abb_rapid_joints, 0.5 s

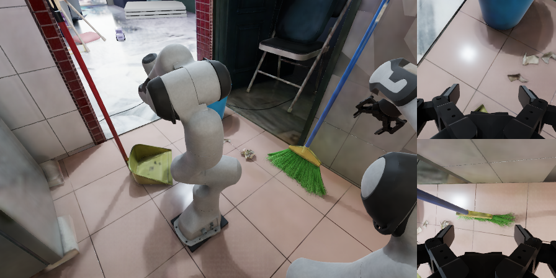R joints 23 -7 -5 -110 17 122 -36, 561 -26 448, 23 34 -91, 6 -94 -33, 85. L joints 48 -15 28 -137 -18 140 14, 171 755 319, 38 22 -90, 48 -88 -1, 84. Camera -304 -142 917, 48 59 -65, 78 -63 0
T_ROB_R: MoveAbsJ [22.5,-6.6,-5.2,-110.3,16.8,121.7,-35.9], vmax, fine, tool0;
T_ROB_R: g_MoveTo 85.0;
T_ROB_L: MoveAbsJ [48.0,-15.3,27.9,-136.9,-17.8,140.1,14.1], vmax, fine, tool0;
T_ROB_L: g_MoveTo 83.6;

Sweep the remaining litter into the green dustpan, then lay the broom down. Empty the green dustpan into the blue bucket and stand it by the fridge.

T_ROB_R: MoveAbsJ [23.7,-0.9,-8.2,-106.9,38.7,124.2,-79.5], vmax, fine, tool0;
T_ROB_L: MoveAbsJ [59.8,-35.7,42.9,-148.5,-17.6,133.8,30.4], vmax, fine, tool0;
T_ROB_L: g_MoveTo 83.7;
